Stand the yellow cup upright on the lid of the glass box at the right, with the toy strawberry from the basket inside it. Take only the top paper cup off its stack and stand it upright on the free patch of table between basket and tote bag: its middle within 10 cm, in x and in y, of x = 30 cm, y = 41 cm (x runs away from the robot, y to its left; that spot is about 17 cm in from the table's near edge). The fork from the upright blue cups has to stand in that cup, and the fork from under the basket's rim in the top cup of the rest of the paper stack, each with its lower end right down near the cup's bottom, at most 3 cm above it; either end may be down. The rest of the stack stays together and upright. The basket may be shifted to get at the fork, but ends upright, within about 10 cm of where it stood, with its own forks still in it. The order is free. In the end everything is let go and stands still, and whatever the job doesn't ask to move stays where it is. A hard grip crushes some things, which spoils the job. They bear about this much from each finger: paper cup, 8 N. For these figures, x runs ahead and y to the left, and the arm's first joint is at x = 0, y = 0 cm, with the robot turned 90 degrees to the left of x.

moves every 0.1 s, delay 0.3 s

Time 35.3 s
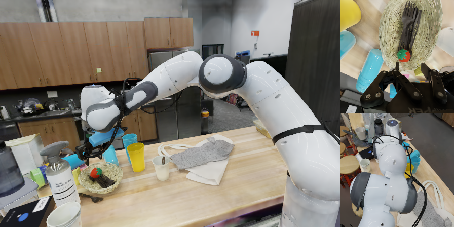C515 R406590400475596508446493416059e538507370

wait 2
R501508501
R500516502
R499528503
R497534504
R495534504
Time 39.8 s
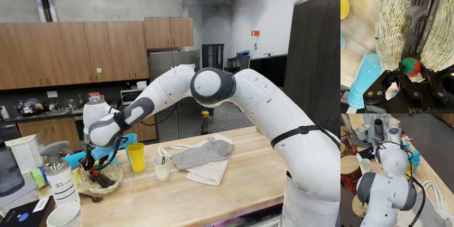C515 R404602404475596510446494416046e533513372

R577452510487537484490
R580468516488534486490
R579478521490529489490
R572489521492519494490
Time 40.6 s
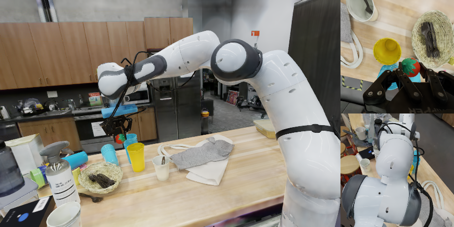C515 R437572416499600503411500454046e548496369

R519503491499498502490
R512503491499498503490
R509502491498498503490
R509502493498498503490
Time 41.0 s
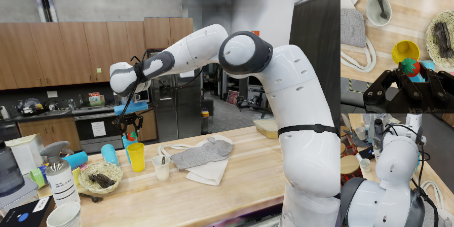C515 R448573420502600501409502458046e554492368

R508502494498498503490
R509503495
R508504494
R506506494
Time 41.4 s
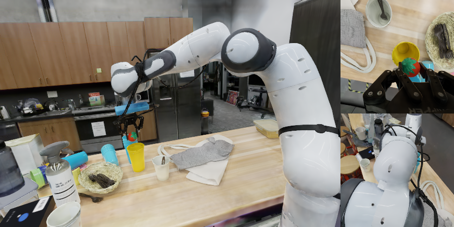C515 R449572420500600501410501457046e555491367

R502505496
R500504498
R498502499
R498500500
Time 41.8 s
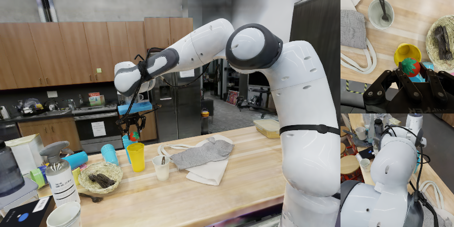C515 R451573419499600500410499456046e558489365

R497499501
R497499501
R497499501
R498499501
R498499501
R498499501
R498499501
R498500501
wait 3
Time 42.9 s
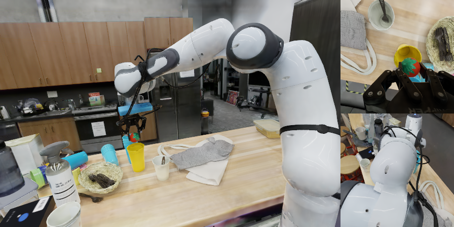C515 R451573418499600500410499456046e558489365

hold
R499509500
R499517500
R500528499
R500536499
R502542499
R504543499
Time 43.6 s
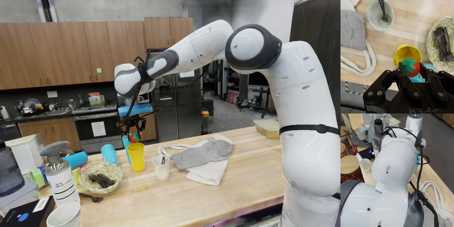C515 R450576418499600499410499456046e557490366

R505536501
R506528502503501499490
R513516506500501506490
R518507508497502513490
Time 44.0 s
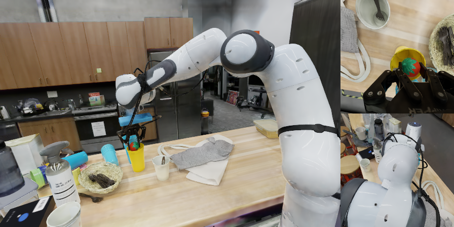C515 R449587417499600497410497455046e555492368

R527502510493501520490
R535498509490501525490
R540502507490500527490
R541505505490501527490
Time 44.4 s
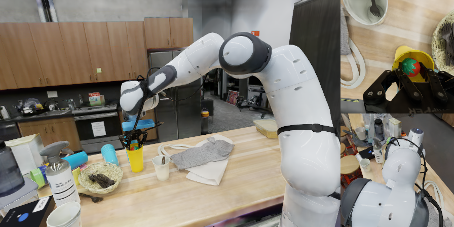C515 R449592419490599493411488457046e556492370

R541509503491501526490
R539510501491501526490
R536513501491501526490
R534514502491501526490
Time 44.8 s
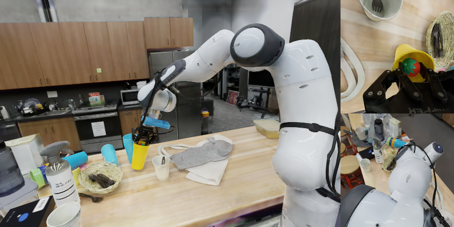C515 R455591424461589478419455462046e566488370

R530514500492500523490
R525513499492500520490
R517510496495499512490
R510507494497499506490
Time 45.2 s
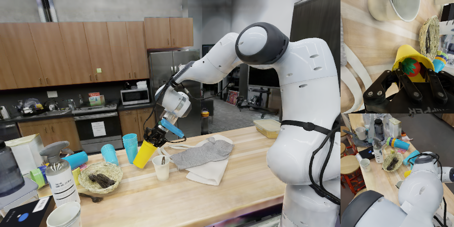C515 R464594427436570469436429470046e573487372

R505504491
R503502490
R503501491
R505502493
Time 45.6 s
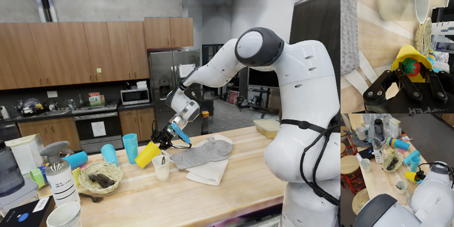C515 R468596429426558465448419475046e576488377

R506503494
R507502495
R506501496
R505499498
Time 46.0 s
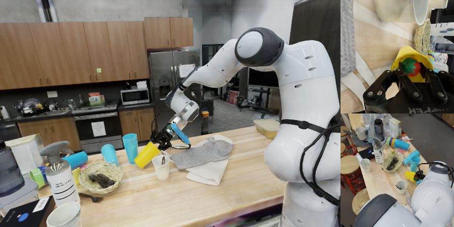C515 R467596428426558464448418475046e576488377

R504499500
R502499501
hold
hold
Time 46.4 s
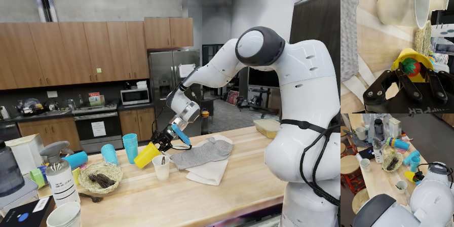C515 R468597426427558464448419475046e576488376

hold
hold
hold
R499500500500500500525
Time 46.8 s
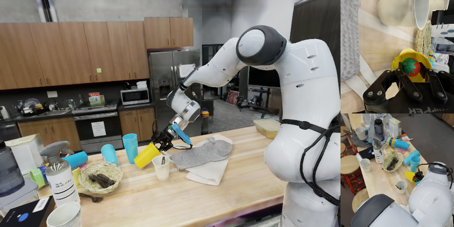C515 R469597426427558465447419475046e576488375

R499500500500500500525
R499500500500500500525
R499500500500500500518
R499500500500500500518
R499500500500500500518
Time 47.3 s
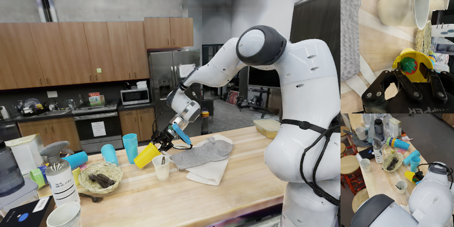C515 R469597427427558465447419475052e576488375

R499500500500500500518
R499500500500500500518
R499500500500500500518
R499500501500500500518
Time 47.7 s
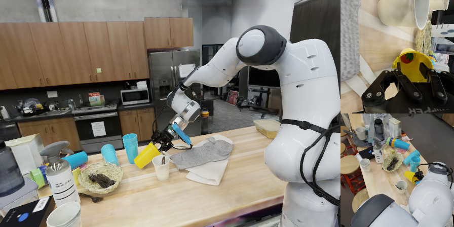C515 R469597426427558465447419475052e576487375

R504490503500500500518
R509479505500500500518
R524462510502502493518
R537448515505503485518
R553445518510505472518
R563447518514507462518
R568452517516509456518
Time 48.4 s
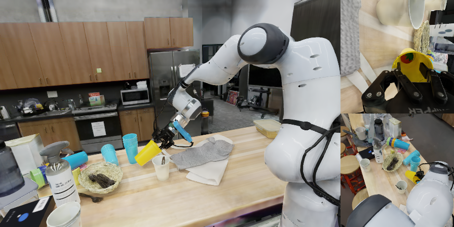C515 R472592428428560466446420474052e577486371

R570456516517510454518
R572463519517510454518
R573469523517511454518
R577475528513511465518
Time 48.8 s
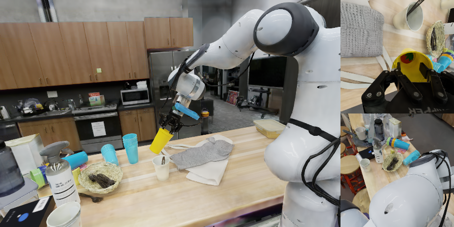C515 R492575435458589481417454468052e579479353

R579479531509511476518
R586486535504510487518
R593490537502510493518
R595496536501509495518
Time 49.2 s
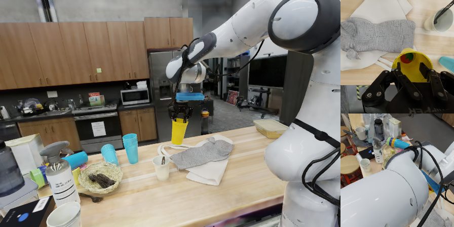C515 R511567440491600497405490471052e580477344

R595500533501507496518
R593502530501506496518
R591502528501505496518
R590501528501505496518
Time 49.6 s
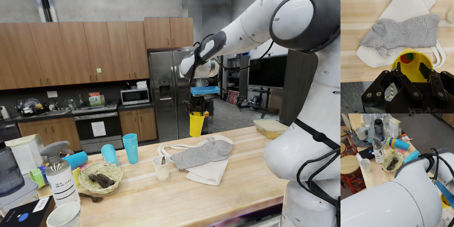C515 R537564451496600500402496482052e583477342

R590501530500505496518
R590502532500506497518
R589503535500506497518
R589503539499505497518
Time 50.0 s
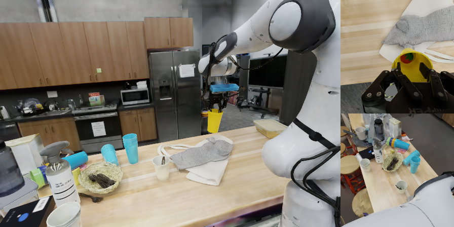C515 R564564460497600500401497490052e586477343

R589503542499505497518
R590503543499505497518
R590503543499505497518
R591503543498505497518
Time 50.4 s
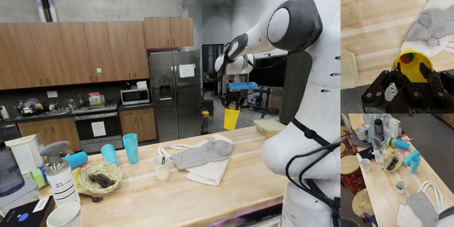C515 R594564468497600501400497500052e590477349

R592503543497505497518
R593503543497505497518
R593504544497505497518
R593509543497505497518
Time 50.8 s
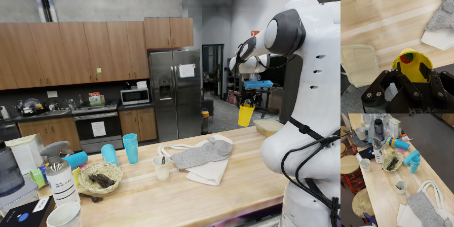C515 R617564476497600503400497506052e595479359

R592513542497504498518
R583518538498502498518
R574521535498500499518
R555520529498499499518
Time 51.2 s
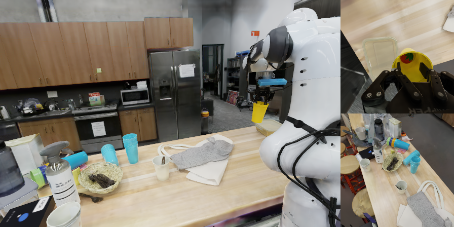C515 R644564485498600502401498514052e603485372

R540516525499499500518
R524510519499499500518
R514505514499499500518
R508502510499499500518
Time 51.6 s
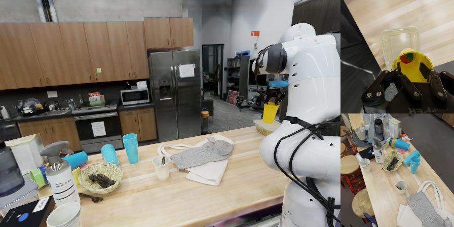C515 R664569492500600501401500516052e611494384

R507502508500499500518
R506503506500499500518
R506504505499499501518
R505504505499499501518
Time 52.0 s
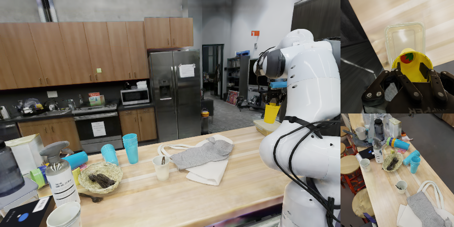C515 R667570495500600501401500515052e614498388

R505504504500499500518
R503502504500500500518
R501500502500500500518
R499498500500500500518
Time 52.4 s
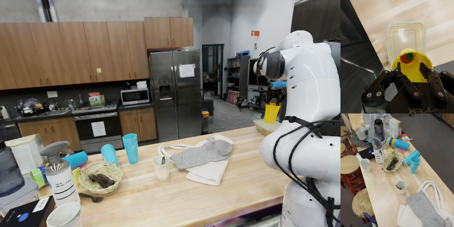C515 R668571496500600500401500515052e614499389

R499498499500500500518
R499499498500500500518
R499499498500500500518
R499500497500500500518
